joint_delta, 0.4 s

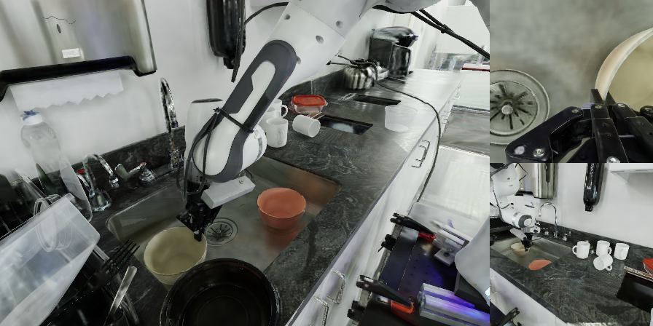R joints 13 39 11 -111 9 155 14, 574 283 79, 2 20 -98, 3 98 20, 4. Camera 152 579 570, 57 -66 -49, -76 -64 -3

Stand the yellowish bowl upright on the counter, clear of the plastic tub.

R402342520418523402423496
